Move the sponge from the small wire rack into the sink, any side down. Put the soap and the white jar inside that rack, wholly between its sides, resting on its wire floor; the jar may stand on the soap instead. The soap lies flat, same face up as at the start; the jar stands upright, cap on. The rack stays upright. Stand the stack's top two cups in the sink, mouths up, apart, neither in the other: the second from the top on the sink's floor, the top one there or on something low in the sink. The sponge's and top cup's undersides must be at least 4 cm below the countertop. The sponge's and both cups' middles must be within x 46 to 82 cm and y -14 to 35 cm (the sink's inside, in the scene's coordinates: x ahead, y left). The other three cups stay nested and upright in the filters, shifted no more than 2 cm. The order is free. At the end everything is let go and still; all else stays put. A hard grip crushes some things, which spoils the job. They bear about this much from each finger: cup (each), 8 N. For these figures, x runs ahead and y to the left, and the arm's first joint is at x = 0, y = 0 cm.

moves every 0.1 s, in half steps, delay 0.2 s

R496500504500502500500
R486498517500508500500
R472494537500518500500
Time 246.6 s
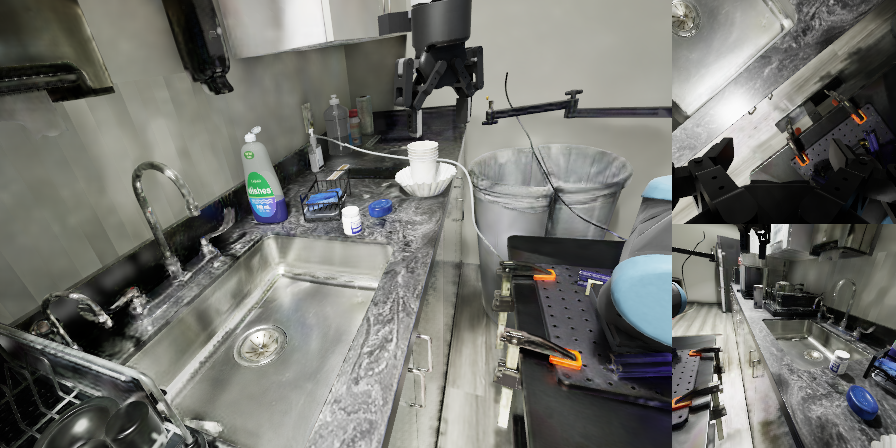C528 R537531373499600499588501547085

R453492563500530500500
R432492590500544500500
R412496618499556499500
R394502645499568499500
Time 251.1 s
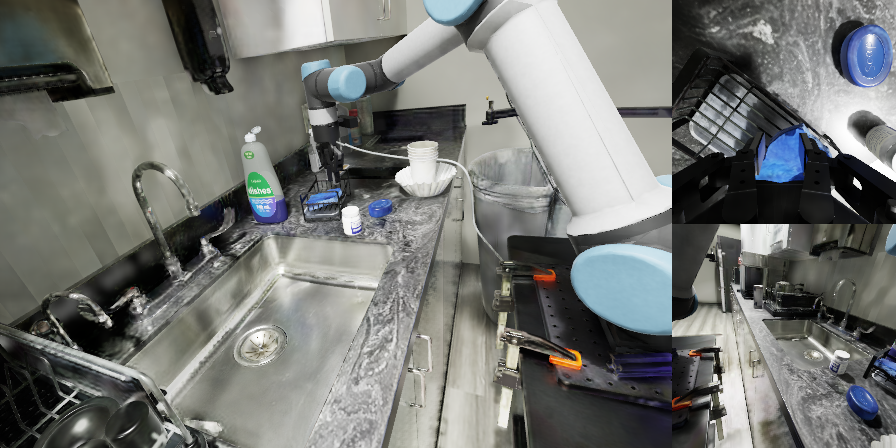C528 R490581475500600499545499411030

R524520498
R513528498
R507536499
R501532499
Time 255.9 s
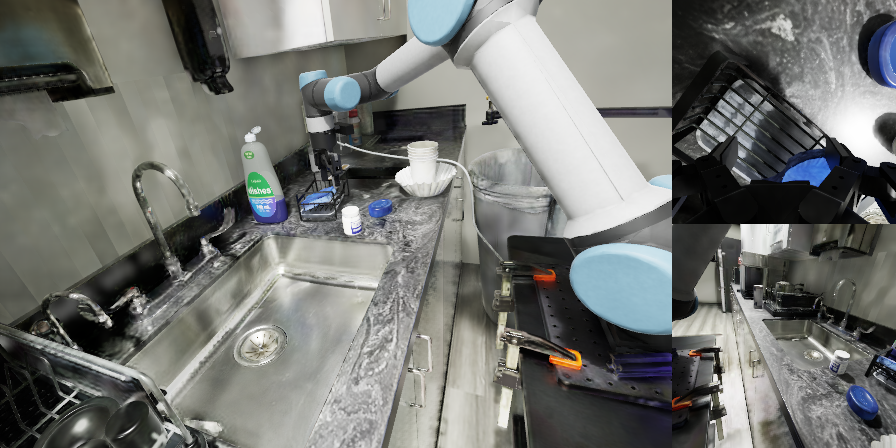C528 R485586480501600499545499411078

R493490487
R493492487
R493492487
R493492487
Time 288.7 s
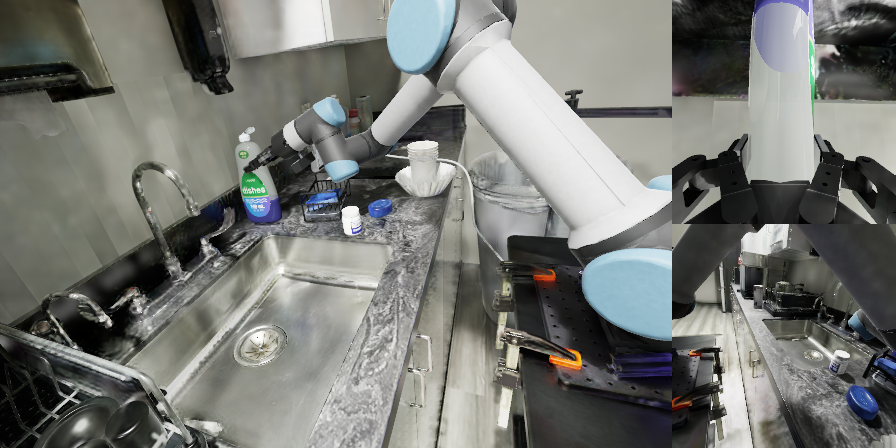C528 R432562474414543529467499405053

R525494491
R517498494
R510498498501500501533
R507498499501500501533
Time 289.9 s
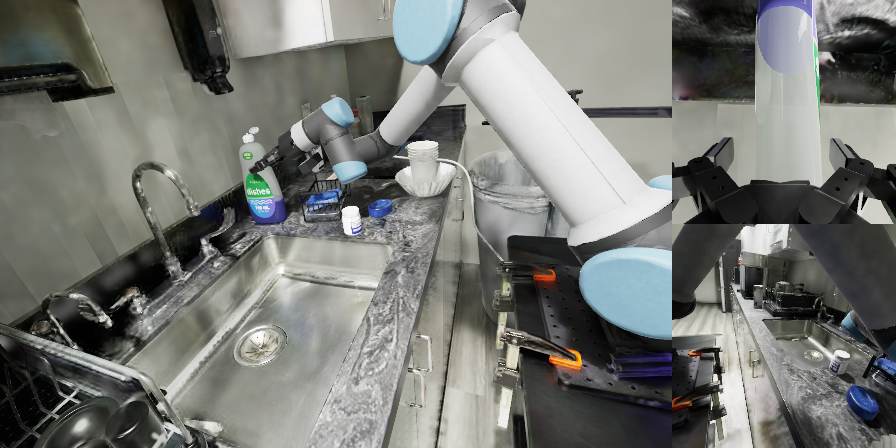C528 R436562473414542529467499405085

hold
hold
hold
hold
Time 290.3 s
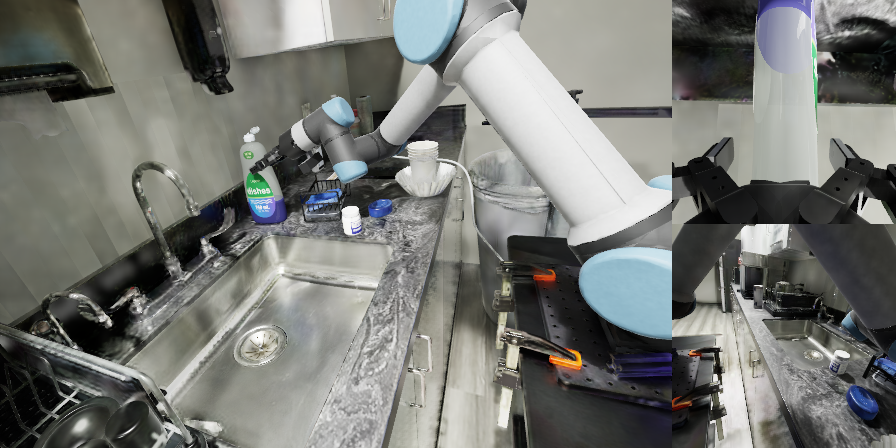C528 R436562473414542529467499405085

R510494496
R520490491
R530486490
R537484485
R539482485
R539482485
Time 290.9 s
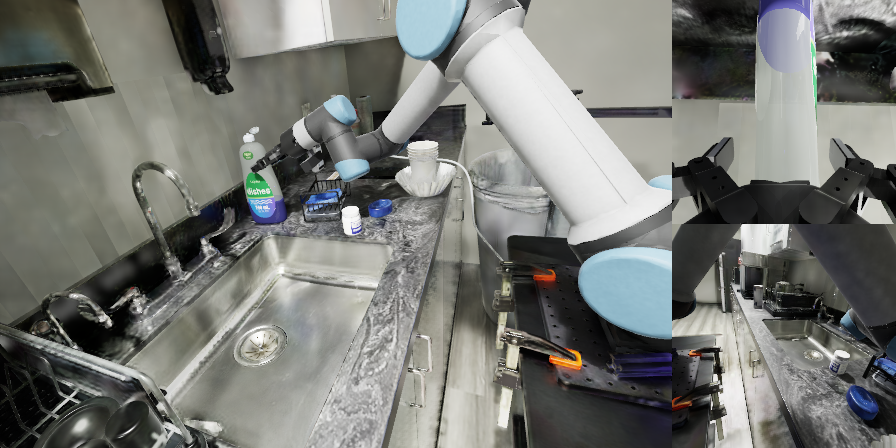C528 R439561472414542529467499405085

R538484487
R530488490
R525490491
R525490491
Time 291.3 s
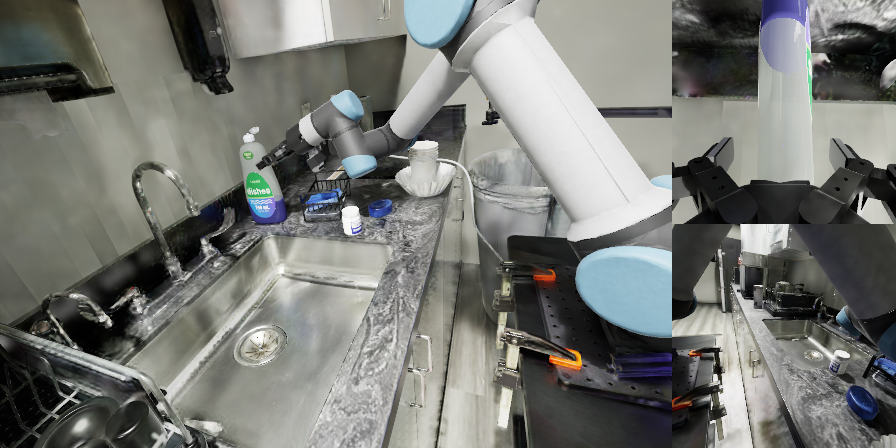C528 R443558470414543529467499405085

R524490493
R524490493
R523492491
R521492493
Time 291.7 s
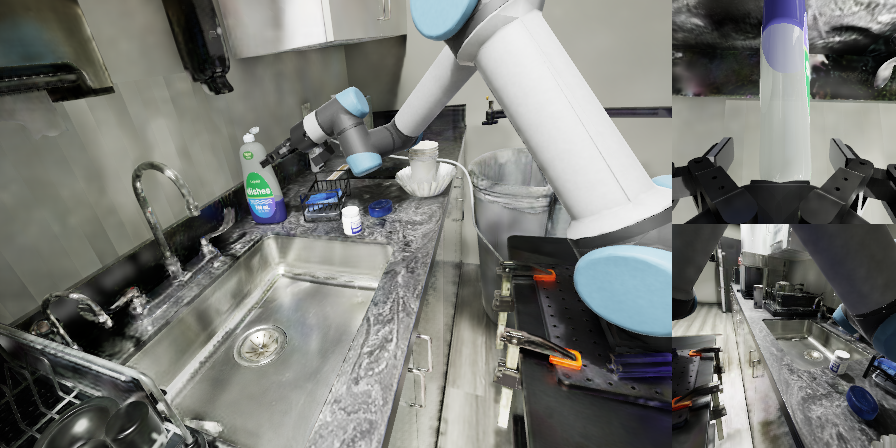C528 R446557469414543529467499405085

R518492493
R517494494
R516494496
R516494496
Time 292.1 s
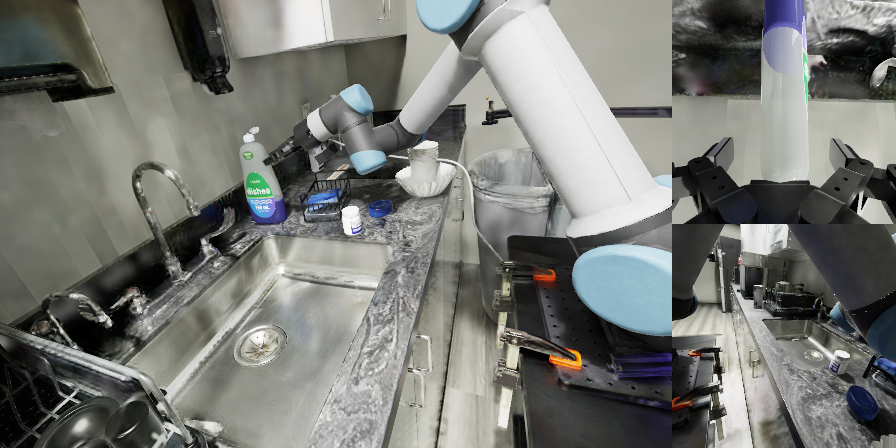C528 R448556468414542529467499405085

R513496496
R513496496
R511496497
R511496497
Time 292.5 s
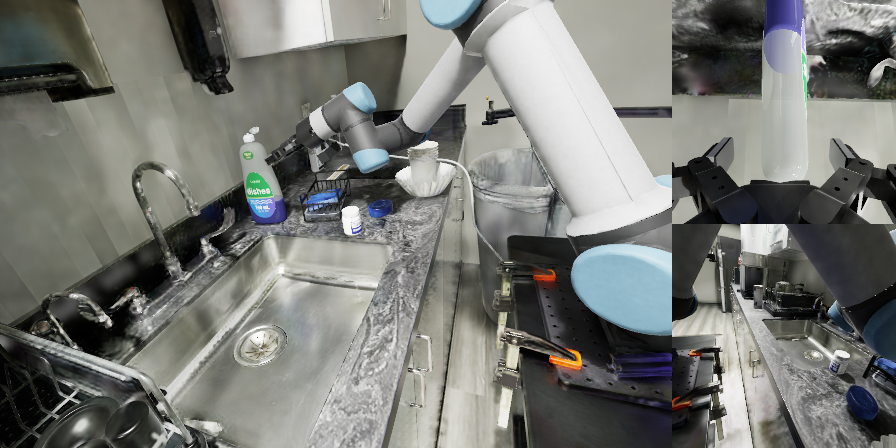C528 R450556467414542529467499405085

R508496497
R508498497
R508498497
R508498497
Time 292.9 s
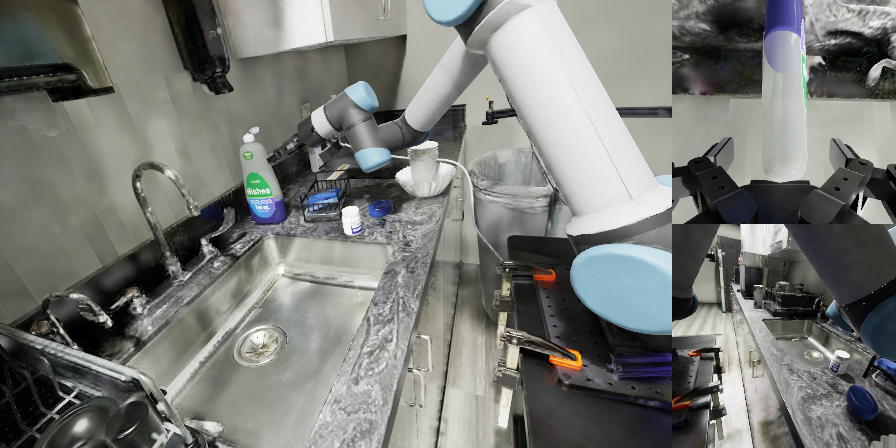C528 R451555467414542529467499405085

R508498497
R508498497
R508496497
R508496497
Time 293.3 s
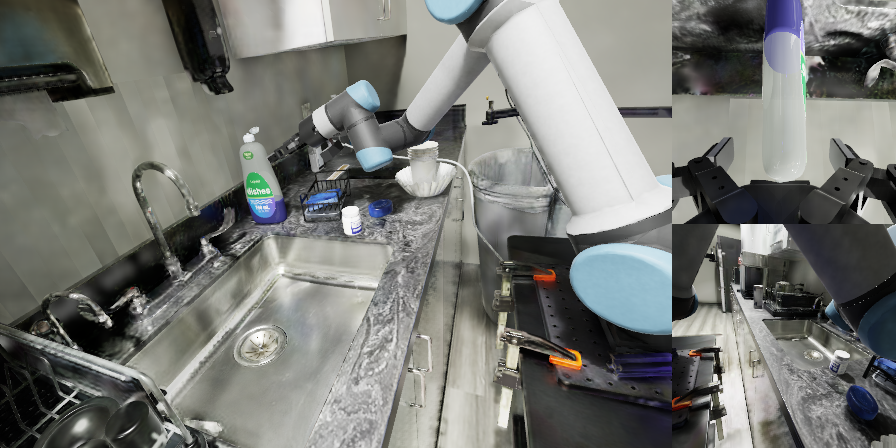C528 R452555467414542529467499405085

R507496499
R507498499
R506500500
hold
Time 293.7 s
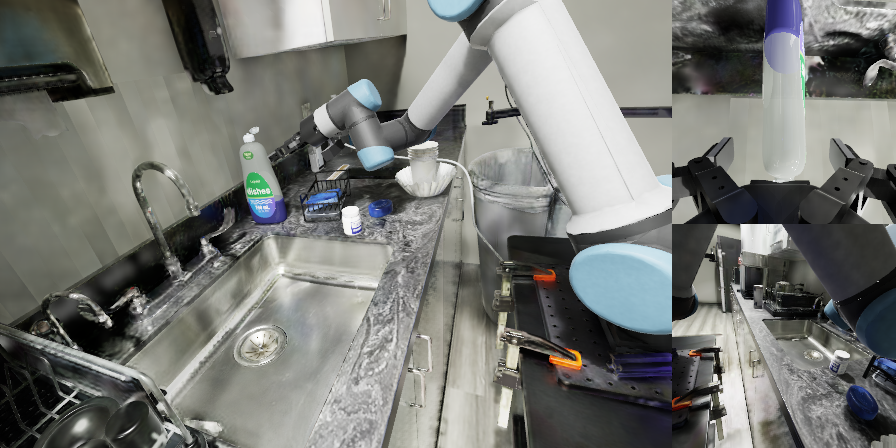C528 R453554466414542529467499405085

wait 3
R500502503
R499508507501500496500
R496516516503500489500
R493526527504500482500
R493538538505498472500
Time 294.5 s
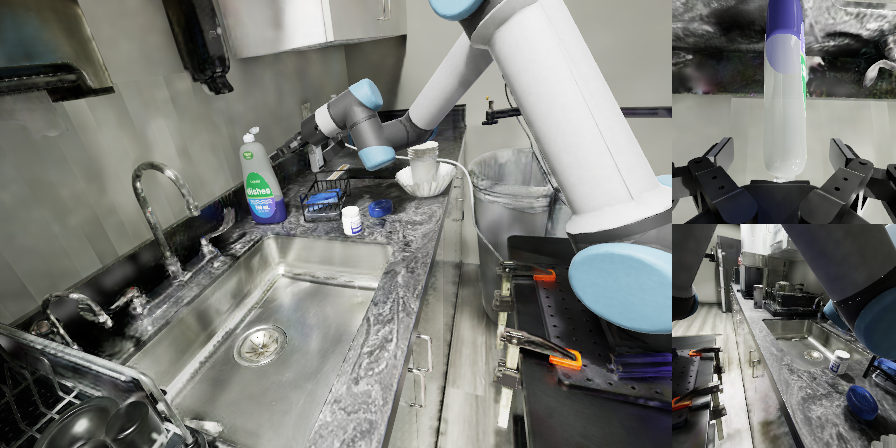C528 R453554467415543529467500405085

R492550545507496465500
R493562550507494456500
R496572550508492449500
R502580549508488441500
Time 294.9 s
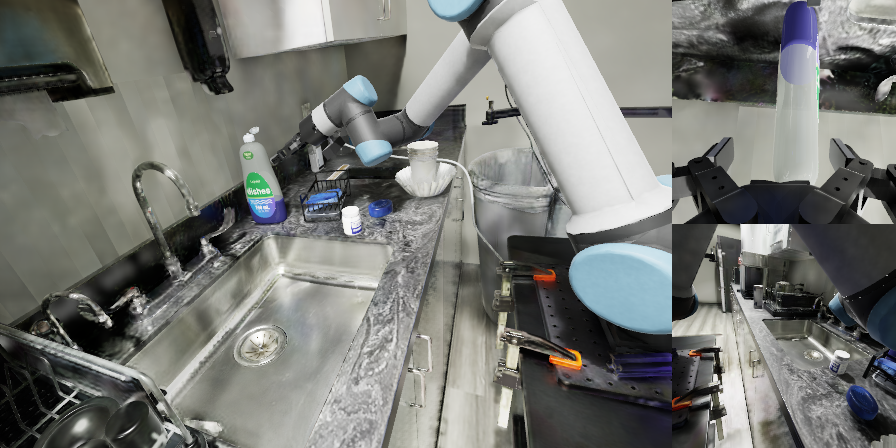C528 R453558472420552530468507405085

R508584547508482435500
R516586541506476431500
R524584532505470426500
R534582522503464422500
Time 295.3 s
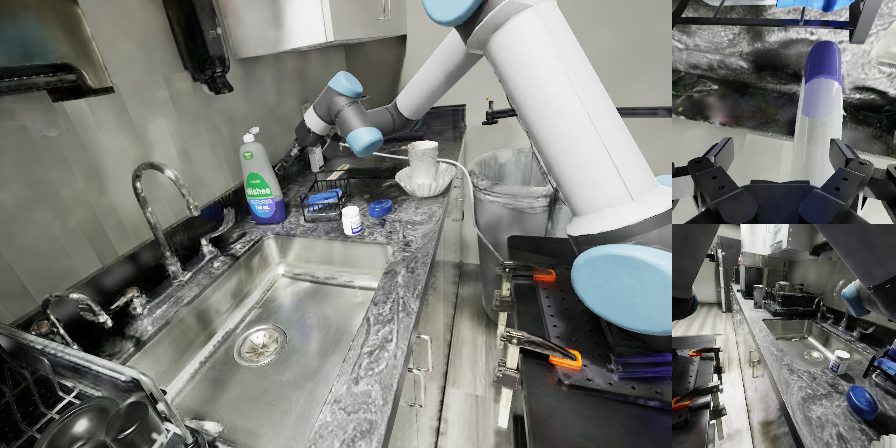C528 R454567478433568529476517404085

R545576511501460419500
R555568501498454419500
R564558492495450419500
R572546484491444421500
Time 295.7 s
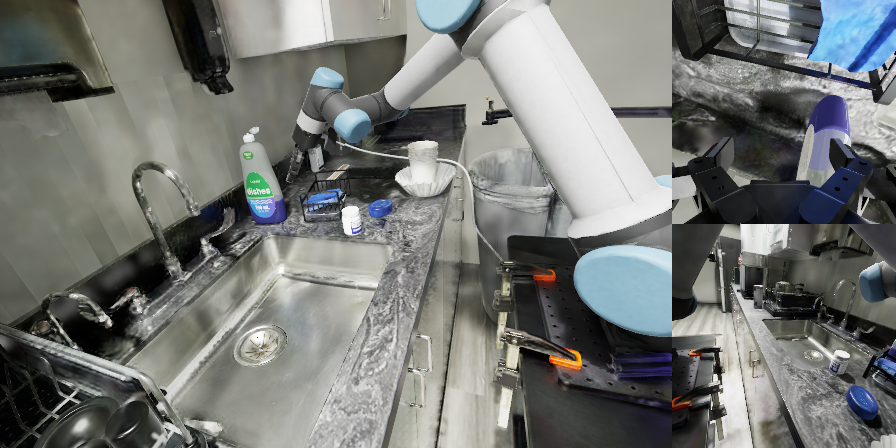C528 R459576482455586522497523403085

R578534475488442424500
R580522469485440427500
R582510465481440431500
R580500461479440435500
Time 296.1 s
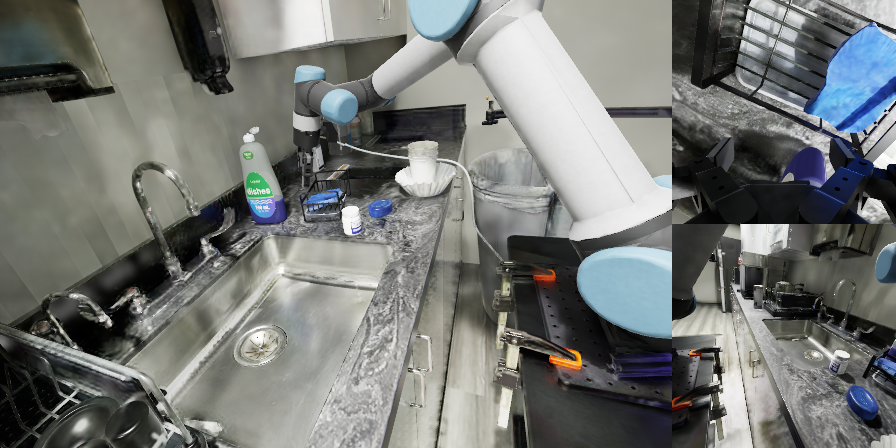C528 R468580480481597512525516405085

R577492461478444442500
R572488461478448448500
R565484465477452455500
R555484470480458461500
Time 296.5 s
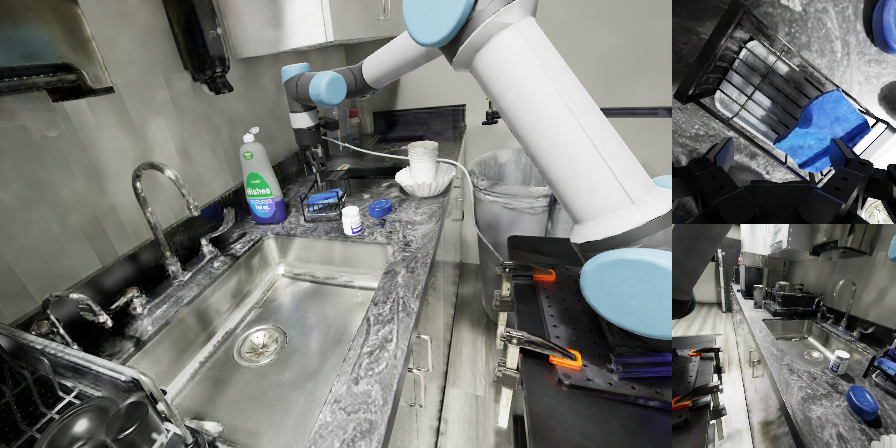C528 R478580476505600502549499413085

R544486475483466469500
R531490480487476479500
R517494486491484486500
R510500490494490492500
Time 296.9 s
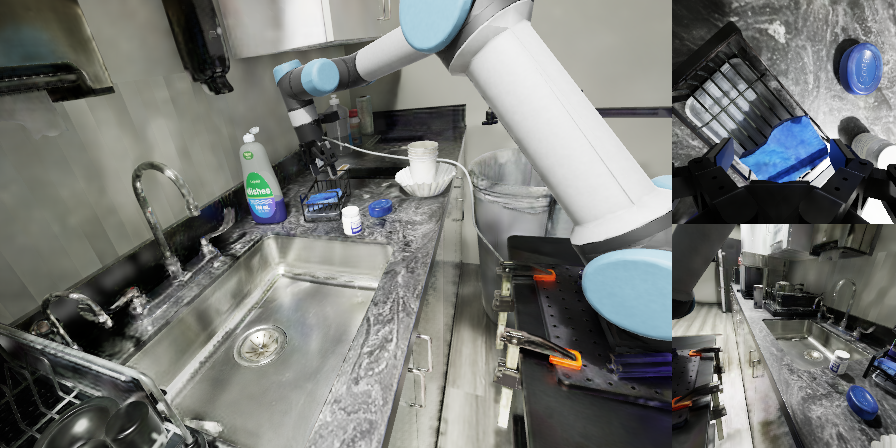C528 R484577473520598496561485422085

R501502493497494494500
R500504494
R497506494
R497506494
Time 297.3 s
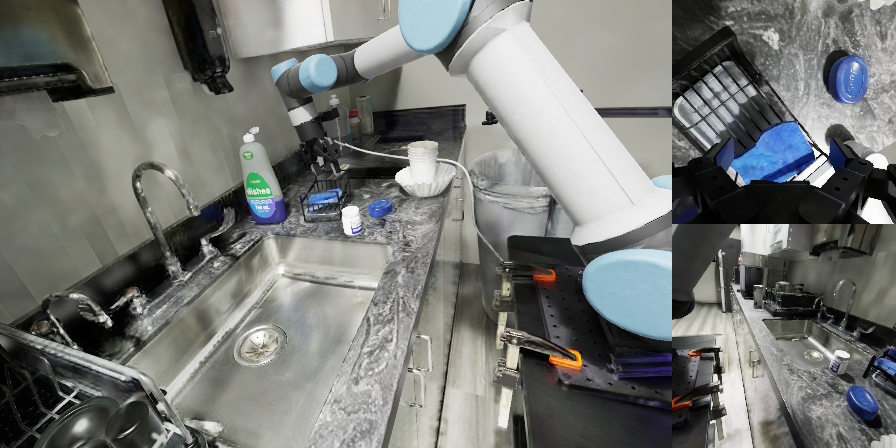C528 R486576473523597495564481425085

R497506497
R497504497
hold
hold
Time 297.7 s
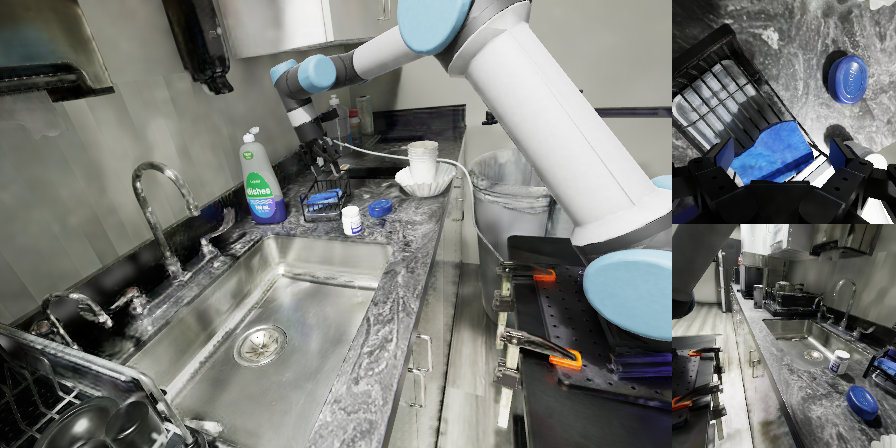C528 R486577472524597495564481426085

hold
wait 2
R503508500500500500487
R504518501500500500487
R507524501500500500487
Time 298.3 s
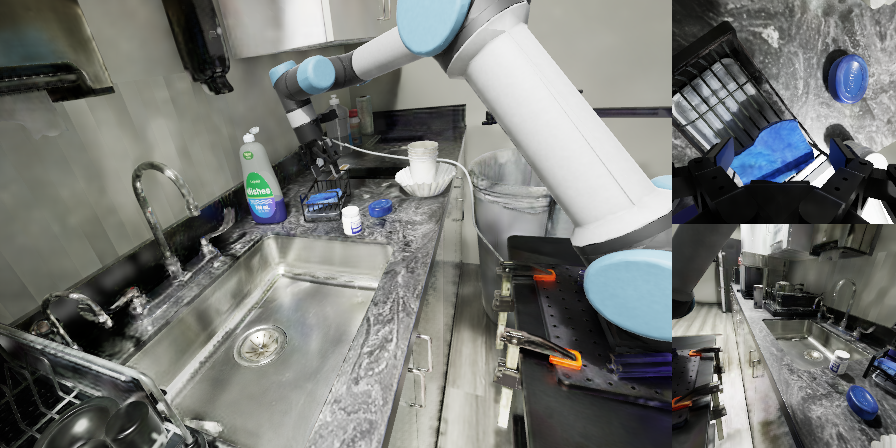C528 R485577472524597495564480426085

R507528501
R507530501500500500495
R509530503
R509526503
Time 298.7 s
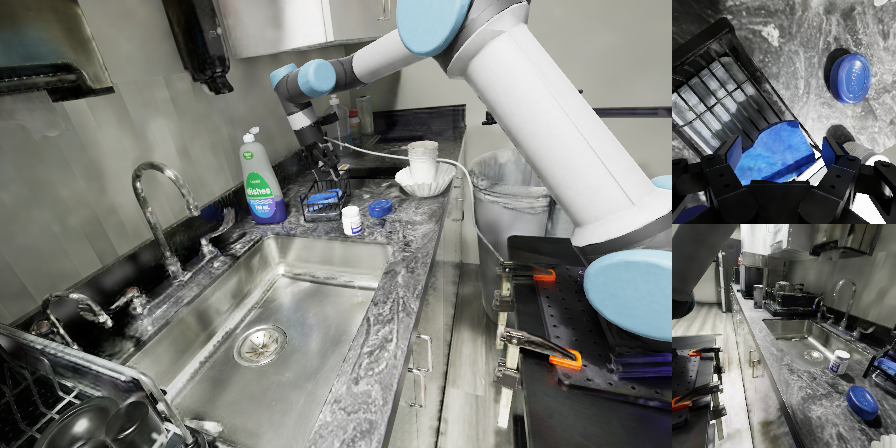C528 R486580472524597495564480426072

R509524503
R509522503
R509520503
R510520504
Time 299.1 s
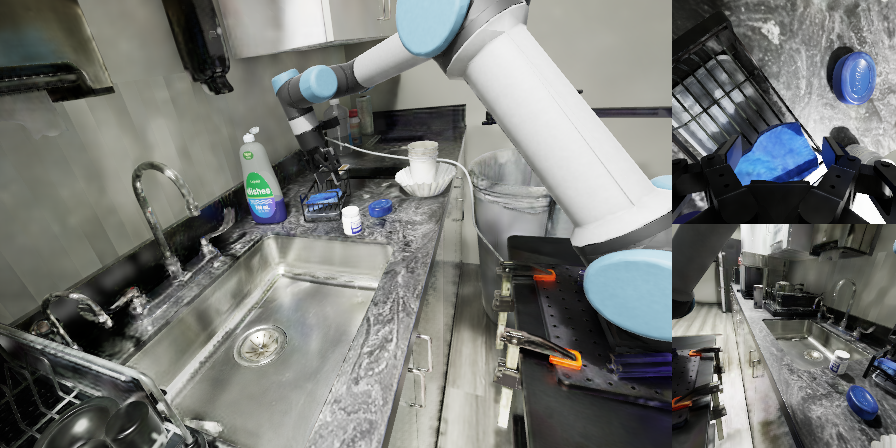C528 R486582472524597495564480426072

R510518504
R509516503
R509516503
R507514504
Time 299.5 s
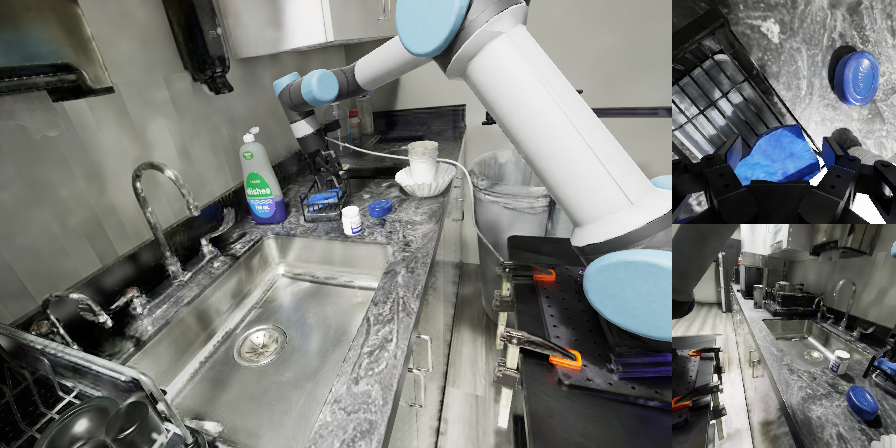C528 R486584472524597495564480426072

R507514504
R507512504
R507512504
R507510504
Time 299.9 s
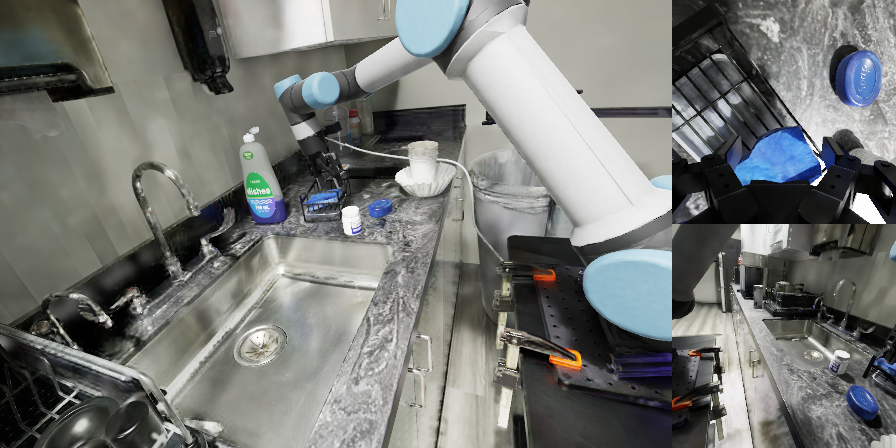C528 R487586472524597495564480426072

R507510504
R507510504
R507510501
R507510501
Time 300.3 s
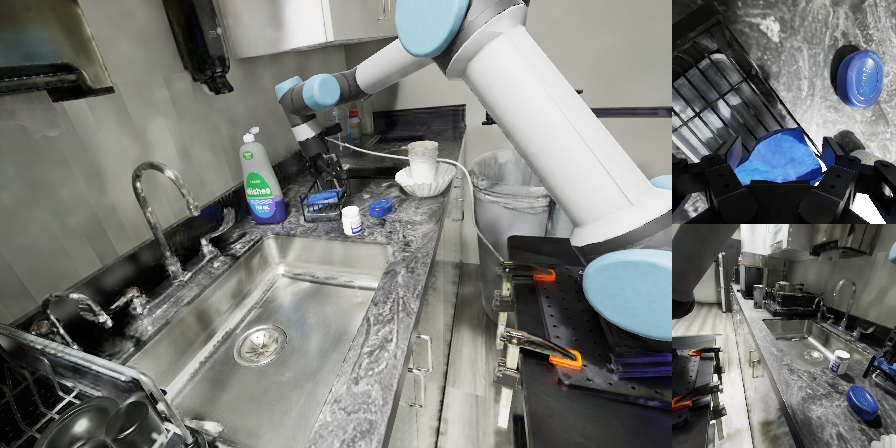C528 R487587472524597495564480426072

R507510501
R507510504
R507510504
R507508504500500500471
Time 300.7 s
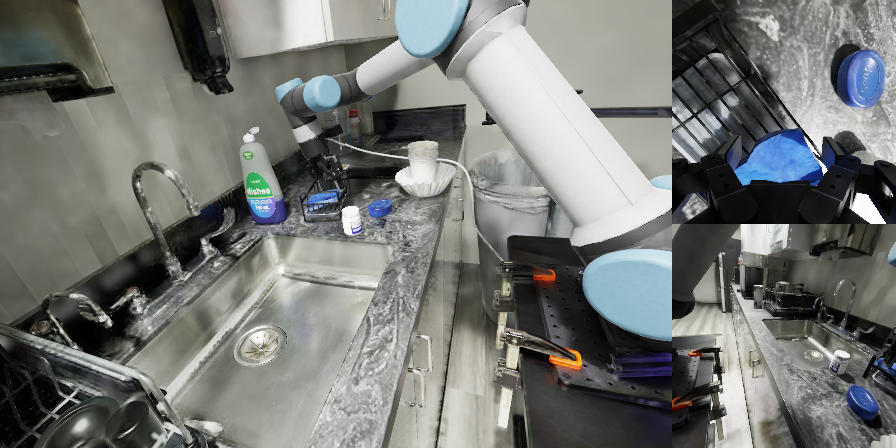C528 R487588471524597495564480426072

R506508503500500500471
R506506503500500500471
R506504503
R504504504500500500481
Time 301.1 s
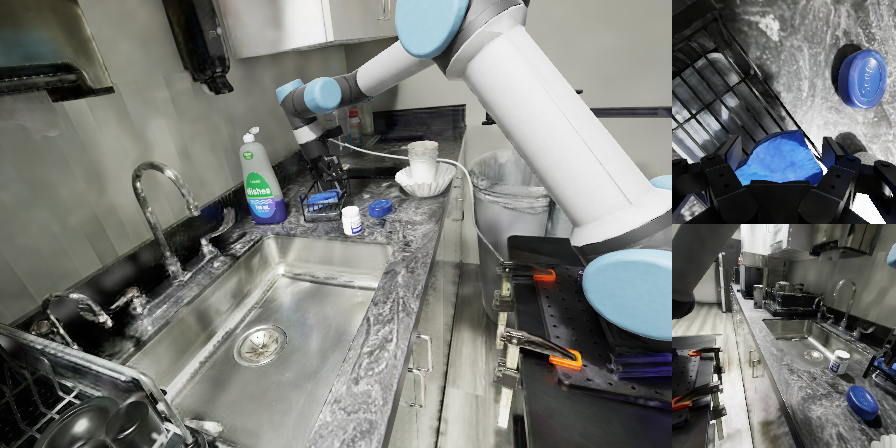C528 R487588471524597495564480426062

R504502504500500500495
R504502504
R503502503
hold
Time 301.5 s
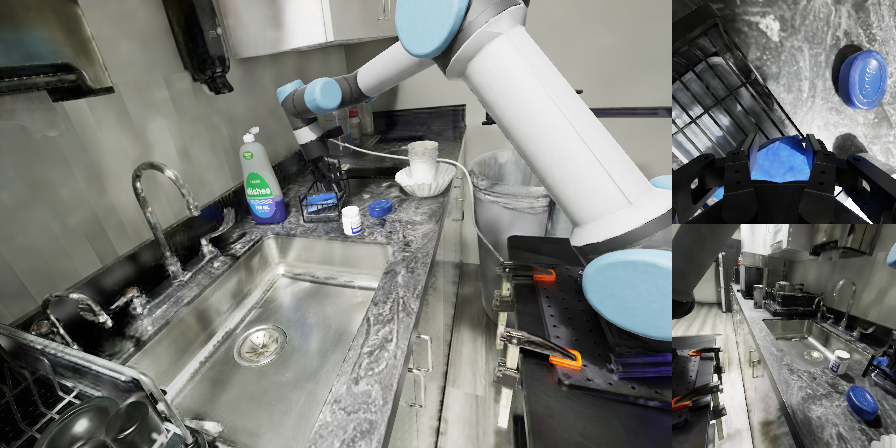C528 R488589472524597495565481426043

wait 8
R500498503500494500500
R499498507500488500500
R497498514500478500500
R496498521500470500500
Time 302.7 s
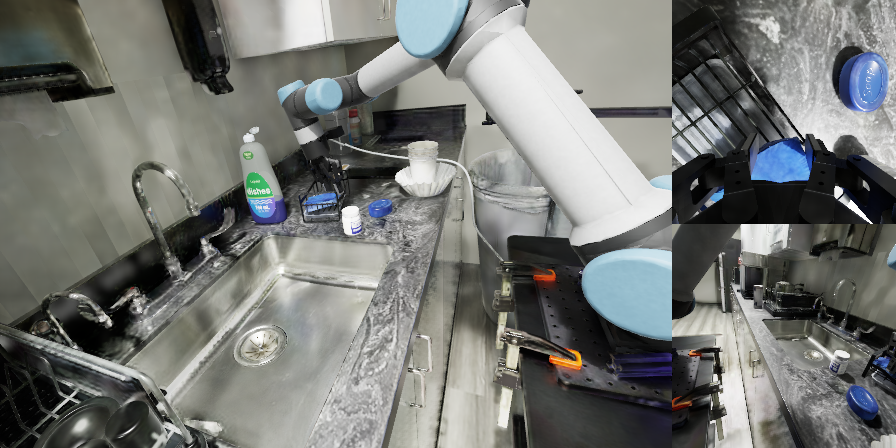C528 R488589472524597495565480427043

R495496526500464500500
R492496528500460500500
R492496528500462500500
R492496526500464500500
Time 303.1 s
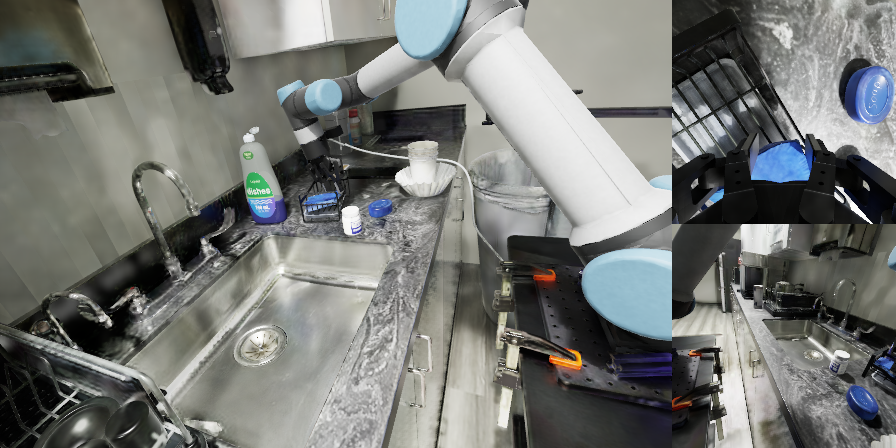C528 R488589475525597498574480436043

R490498524501466501500
R490498521501468501500
R489498520501470501500
R490498518500472500500
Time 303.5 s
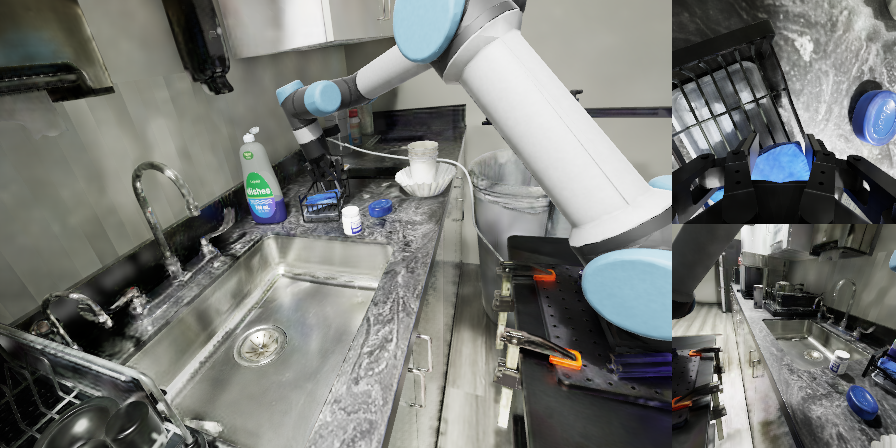C528 R487589478525597502583480447043

R490498516500474500500
R492498514500476500500
R490498513500478500500
R492498511501480501500
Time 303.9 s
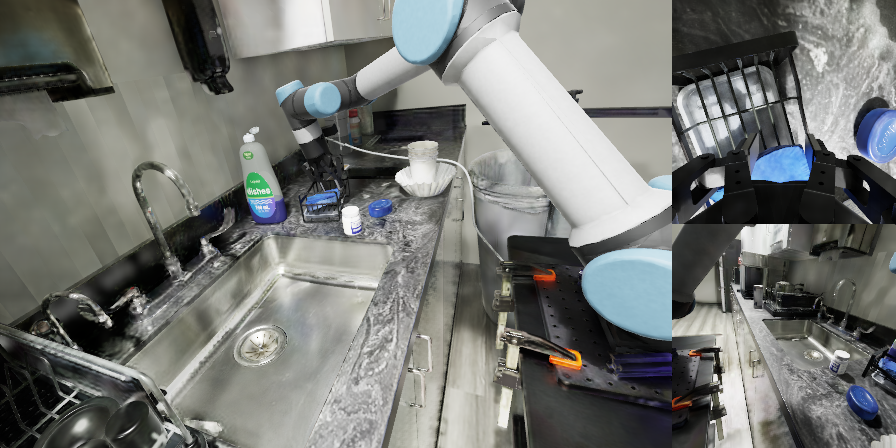C528 R487589480524597504588480457043

R490496510501482501500
R492496509501486501500
R492498506500486500500
R492498506500488500500
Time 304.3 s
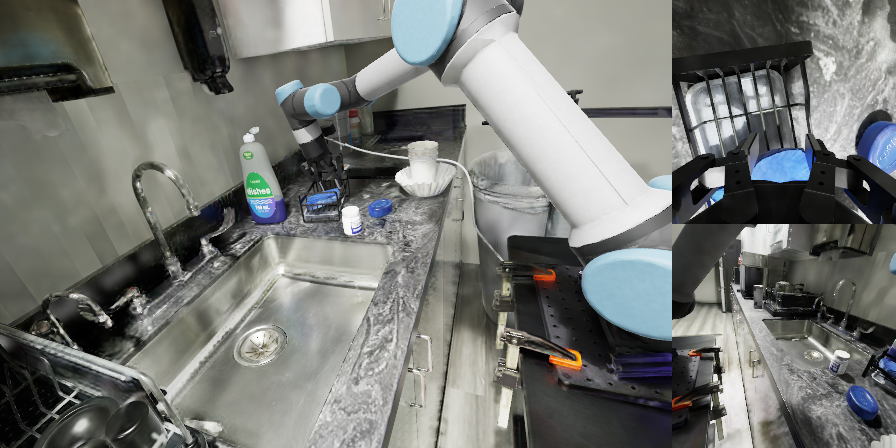C528 R486589481523597506591480464043

R492498506500486500500
R492498506500486500500
R492498506500486500500
R492498506501486501500
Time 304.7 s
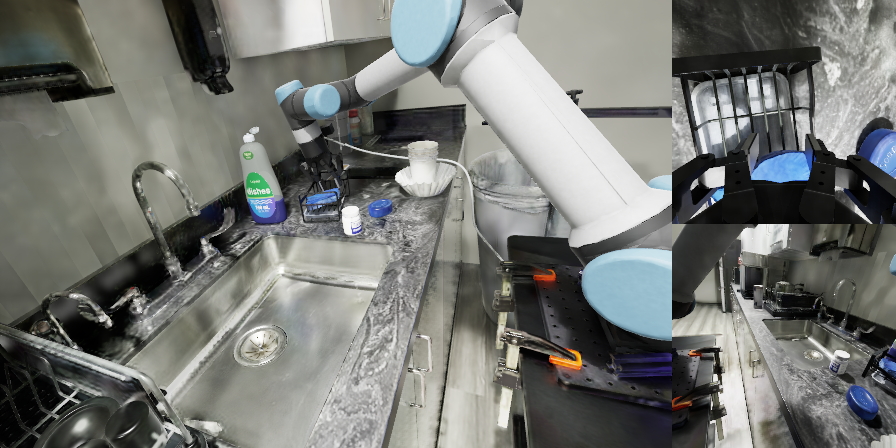C528 R486589482523597507593480469043

R492498506501486501500
R492498506501486501500
R492498506500486500500
R493498504500490500500
